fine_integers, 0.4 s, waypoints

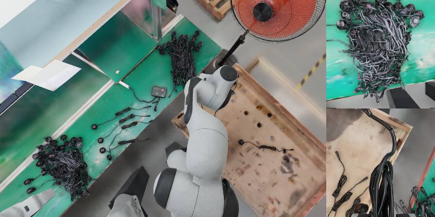R 264 -581 396, 1 -2 -100, 84 54 0, 21. L 307 397 453, 4 -3 -100, 0 -100 3, 78. Camera 226 -239 1246, 13 -10 -99, -59 -81 0
26420,-58130,39590,14974,27466,-160,2128,30731,39708,45297,31118,77,591,7794

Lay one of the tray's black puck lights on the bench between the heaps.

25203,-56475,39554,15219,27493,-62,1146,30733,39711,45275,31122,74,617,7800
